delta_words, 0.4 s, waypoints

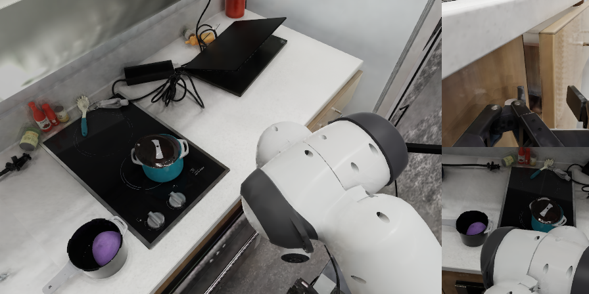R 225 865 597, 13 18 98, 98 11 -15, 50. Camera 767, 0 80 60, 100 0 0

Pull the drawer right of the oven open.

R right 21 up 4 away 41 tipaway 0 close 1
